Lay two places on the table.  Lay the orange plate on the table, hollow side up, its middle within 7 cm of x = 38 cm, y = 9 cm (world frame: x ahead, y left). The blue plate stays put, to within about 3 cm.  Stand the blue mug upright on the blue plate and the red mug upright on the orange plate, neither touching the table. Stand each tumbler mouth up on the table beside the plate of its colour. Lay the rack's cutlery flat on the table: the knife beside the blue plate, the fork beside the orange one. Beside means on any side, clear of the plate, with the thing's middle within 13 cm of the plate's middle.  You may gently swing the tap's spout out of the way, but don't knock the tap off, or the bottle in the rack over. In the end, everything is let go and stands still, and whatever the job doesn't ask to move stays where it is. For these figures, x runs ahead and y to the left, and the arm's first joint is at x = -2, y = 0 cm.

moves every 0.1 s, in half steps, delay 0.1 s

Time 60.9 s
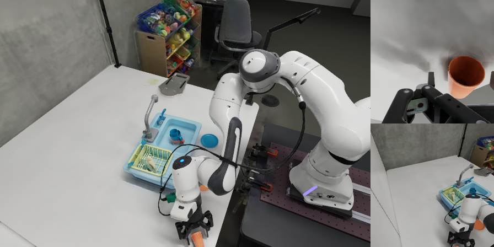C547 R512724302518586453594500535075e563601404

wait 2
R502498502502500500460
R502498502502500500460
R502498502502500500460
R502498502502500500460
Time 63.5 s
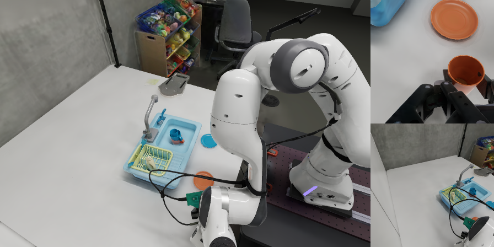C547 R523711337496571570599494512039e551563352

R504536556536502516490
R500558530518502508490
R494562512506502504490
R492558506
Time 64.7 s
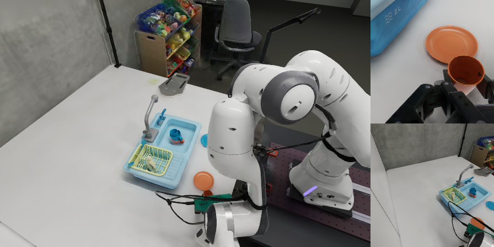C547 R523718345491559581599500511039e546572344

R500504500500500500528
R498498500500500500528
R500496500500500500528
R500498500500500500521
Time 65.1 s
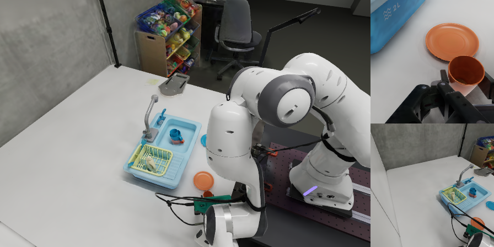C547 R523719345491558581599500511054e546574344

R502498500500500500512
hold
hold
hold
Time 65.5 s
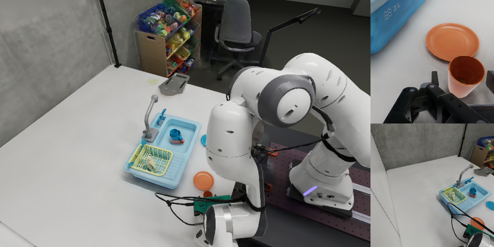C547 R523719344491558581599500511067e546573343

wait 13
R502484488
R502472476
R504450456
R506428440498502502500
R498418456494508510500
R492414482490514518500
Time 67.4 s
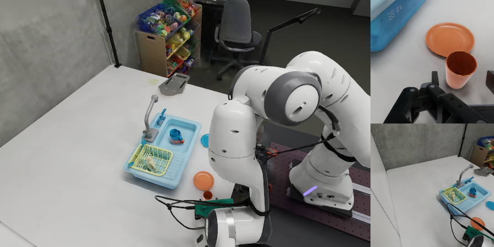C547 R524713337491559580600502509067e548569343

R478416534480528532500
R470420574470542544500
R460424614456560558500
R452422638448574568500
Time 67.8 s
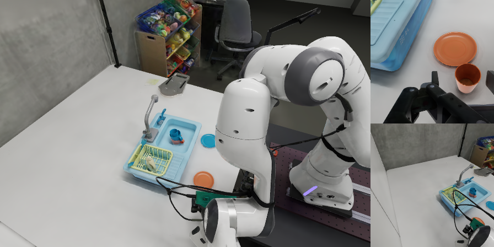C547 R518702343492566575597523489067e556557349

R446426652446586572500
R442430654446590574500
R442444650448598570500
R442458646448602566500
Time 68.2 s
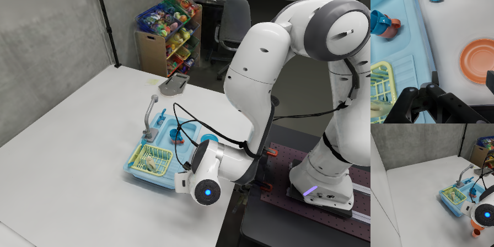C547 R508693367496582557565545439067e570544365

R440472640448608556500
R434482638448612552500e534504570
R422490638450616544500e514526578
R414498640450618538500
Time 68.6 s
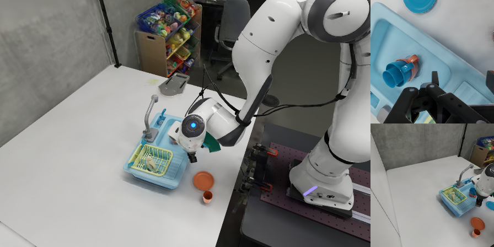C547 R501688390499594535506535407067e579541376

R410508636452618530500
R406520636452616526500
R414530616456600518500
R424534598462584510500
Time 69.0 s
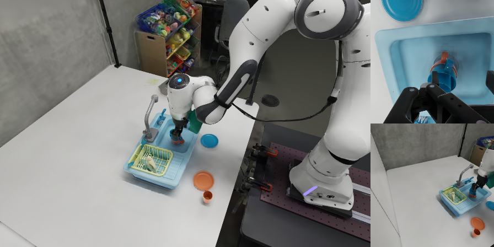C547 R492686412500599514446512417067e580546386

R440532566470562504500
R448526542478544502500
R460518520484526500500
R472512510490514500500
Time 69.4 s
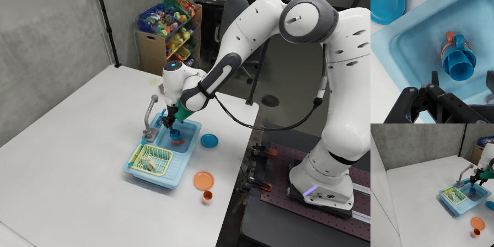C547 R486689421500600503425502433067e578553394

R480508504492506500500
R486506504494504500500
R488506504
R490506506
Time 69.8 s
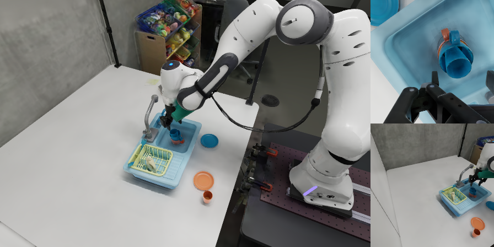C547 R485690420500600502424501435067e577555395

R490506506
R494504504
R496504502
hold
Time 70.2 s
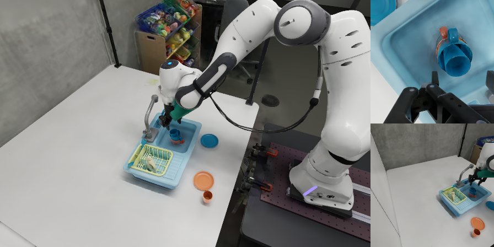C547 R484690421500600500423500437067e577556396

hold
hold
R502496500
R504498500
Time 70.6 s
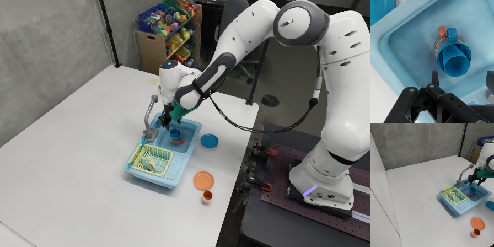C547 R483691421500600499423500436067e577557397

R504498502
R504498502
R504498502
R504498502
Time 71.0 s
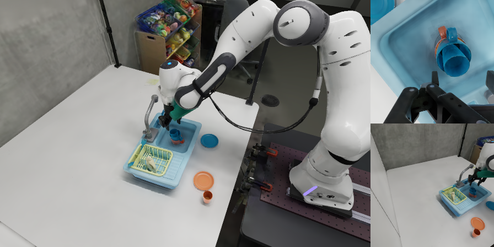C547 R483691421500600500423500436067e577557397

R504498502
R504498502
R502498500
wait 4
R502510498
R500522498
R500538496
R498552494
R494556494
R490552496
R484546502
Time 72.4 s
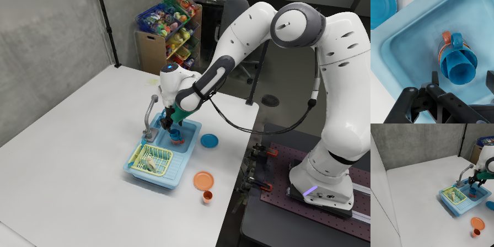C547 R485696420502600499423501436067e576559397

R482540504
R480530506504500506500
R478524506504500506500
R478520506504500506500
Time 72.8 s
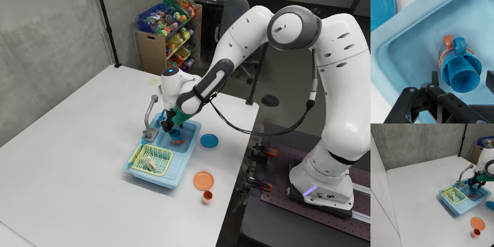C547 R486699420502600498424501435067e575560398

R478518506504500504500
R478518506
R478518506
R482516506
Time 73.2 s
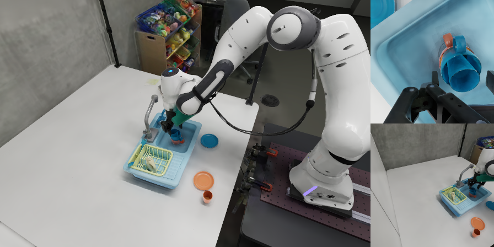C547 R485699420502600499424501435067e574561398

R488512504
R492506502500502502460
R496502502500502502460
R500498502500502500460
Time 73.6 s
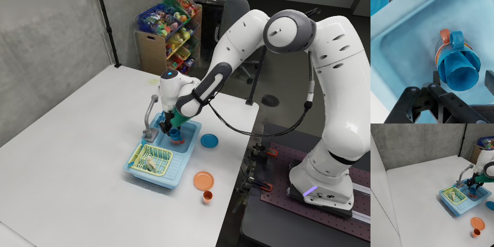C547 R483701421500600500424500435054e573563399

R502496500500500500460
R502496500500500500460
R504498498500500500460
R504498498500500500460
